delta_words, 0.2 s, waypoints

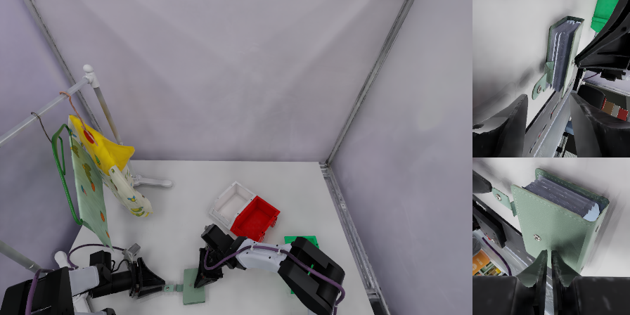R -107 848 206, -64 76 -12, 76 65 9, 4. L -237 853 201, 84 44 33, 41 -90 16, 39. Camera 893, 2 73 68, 100 -3 0

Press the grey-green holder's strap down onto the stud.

R right 5 down 4 away 4 tipaway 1 cw 2 tipright 2 close 1 L right 10 down 6 near 4 cw 1 open 1
